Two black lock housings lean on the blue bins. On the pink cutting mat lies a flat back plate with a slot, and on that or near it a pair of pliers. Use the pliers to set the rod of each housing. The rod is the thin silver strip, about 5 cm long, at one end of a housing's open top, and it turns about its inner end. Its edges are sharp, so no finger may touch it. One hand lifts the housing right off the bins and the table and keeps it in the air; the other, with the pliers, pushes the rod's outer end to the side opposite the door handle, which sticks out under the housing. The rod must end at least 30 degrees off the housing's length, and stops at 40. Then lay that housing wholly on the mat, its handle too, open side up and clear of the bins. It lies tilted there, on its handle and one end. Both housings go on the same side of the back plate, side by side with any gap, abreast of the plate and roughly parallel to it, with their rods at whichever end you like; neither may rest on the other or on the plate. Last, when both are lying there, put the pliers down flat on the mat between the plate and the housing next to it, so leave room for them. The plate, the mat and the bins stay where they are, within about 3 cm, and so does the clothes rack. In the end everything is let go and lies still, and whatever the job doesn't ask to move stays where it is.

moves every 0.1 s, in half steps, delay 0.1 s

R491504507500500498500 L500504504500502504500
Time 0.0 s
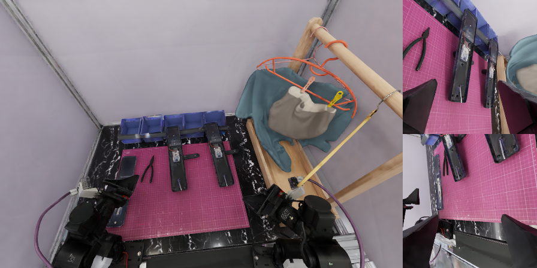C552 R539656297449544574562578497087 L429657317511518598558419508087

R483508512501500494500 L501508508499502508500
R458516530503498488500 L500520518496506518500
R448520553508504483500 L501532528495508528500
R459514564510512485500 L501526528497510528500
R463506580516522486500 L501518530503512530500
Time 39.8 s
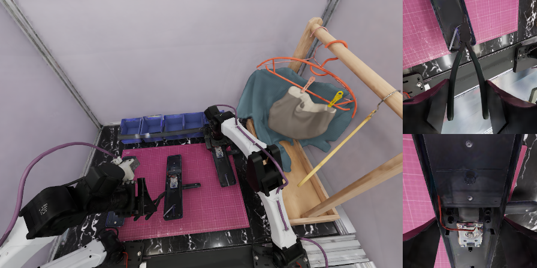C552 R517688373498595531598495520074 L455645289546581536588453492051

R453402485517512506490 L557506512508508503490
R448412478515512506490 L576504523514506504490
R450416476516514504490 L591502532518504502490
R458416479516514504490 L599498537520504500490
R469416492518514504490 L584488538521500494490
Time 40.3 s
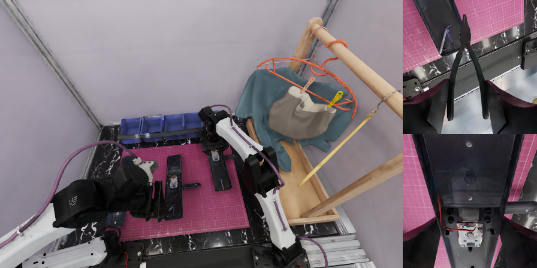C552 R511686366500597524599496516074 L465650289543585531590461482051

R473414493518514504490 L586476540523500490490
R473416493518514502490 L594468539525500489490
R475418493518512502490 L585462534524500487490
R473420489518510502490 L587466534521502488490
R475422487518510502490 L577468533519500490490
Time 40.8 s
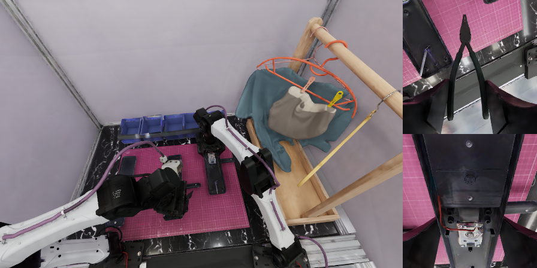C552 R507685362502598520599495511074 L479654293540585534591468474051

R479422490518510502490 L577466531519502490490
R482422496518508502490 L566466523519502488490
R486422502520508502490 L554466520517502488490
R487422505520506502490 L546464519517502490490
R489424505522506502490 L546464519515502490490
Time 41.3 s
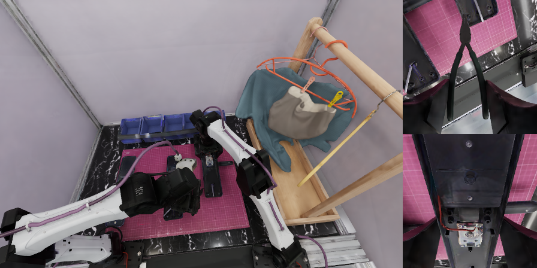C552 R505685359503598518600495508074 L489656296539584537591470471051

R492424503520504502490 L544466519515502490490
R490424503520504502490 L538468516515502490490
R490424503520502502490 L533464514515502490490
R491424505520502502490 L535462514515502490490
R491426507522502502490 L537462514513502489490
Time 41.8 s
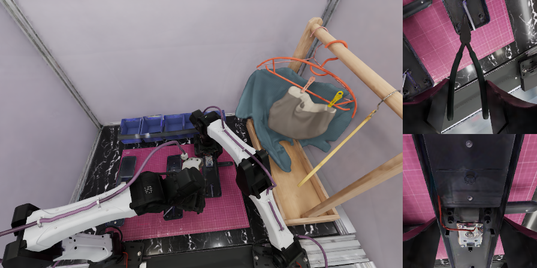C552 R505685358504598517600495507074 L493656297539584538591472469051

R489426507522502502490 L535464514513502491490
R491428507522502504490 L529466511513502491490
R493432507517502506490 L521466508511502489490
R497438506515502506490 L517464508511500489490
R503440508513502506490 L517464508511500489490
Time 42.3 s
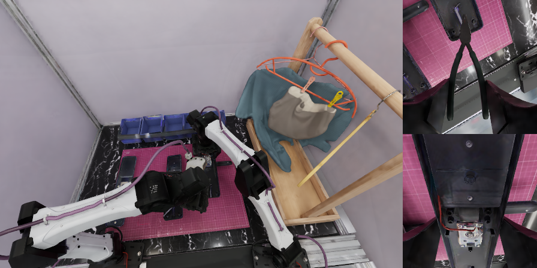C552 R503683358505598520600493506074 L495656297539583539590472467051

R505448507513502506490 L517464508511500489490
R503462506509500505490 L515468508509500489490
R502484504 L511474507507500491490
R502508502 L504484504505500494490
R500528502 L500488502
